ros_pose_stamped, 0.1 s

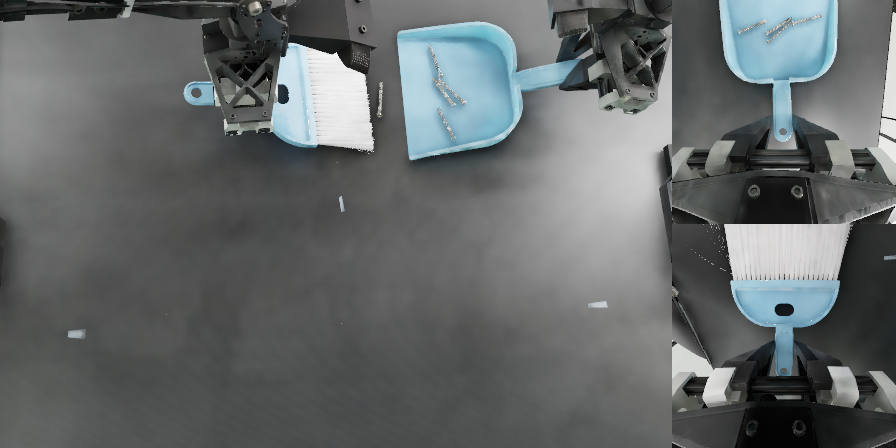R -157 -95 56, -3 -13 -99, 100 7 -4, 24. L -168 257 43, 0 -34 -94, -100 2 -1, 24. Camera 170 -9 743, -25 1 -97, 5 100 0
right_pose: {position: {x: -0.1571, y: -0.0947, z: 0.0556}, orientation: {x: 0.678, y: 0.732, z: -0.058, w: 0.033}}
right_gripper: {position: 0.0242}
left_pose: {position: {x: -0.1677, y: 0.2567, z: 0.0432}, orientation: {x: 0.688, y: -0.704, z: 0.125, w: 0.121}}
left_gripper: {position: 0.0243}

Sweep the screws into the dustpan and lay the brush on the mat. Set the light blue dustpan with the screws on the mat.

right_pose: {position: {x: -0.1534, y: -0.0659, z: 0.0574}, orientation: {x: 0.678, y: 0.731, z: -0.066, w: 0.050}}
right_gripper: {position: 0.0000}
left_pose: {position: {x: -0.1678, y: 0.2577, z: 0.0423}, orientation: {x: 0.695, y: -0.699, z: 0.116, w: 0.119}}
left_gripper: {position: 0.0000}
